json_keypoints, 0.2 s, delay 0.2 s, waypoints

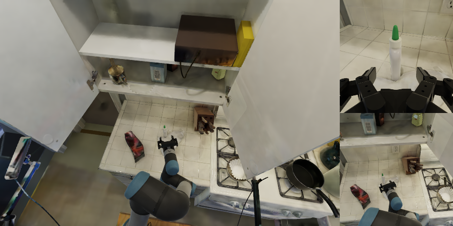R 633 53 91, 85 27 -45, 31 -95 0, 71. Camera 155 -43 1186, 53 8 -84, 15 -99 0
{"arm": {"points": [531.6, 20.3, 145.3, 619.5, 96.0, 90.5, 647.3, 9.8, 90.9]}}

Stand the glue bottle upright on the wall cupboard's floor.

{"arm": {"points": [550.5, 28.0, 130.1, 638.4, 103.8, 75.4, 666.0, 17.5, 75.3]}}
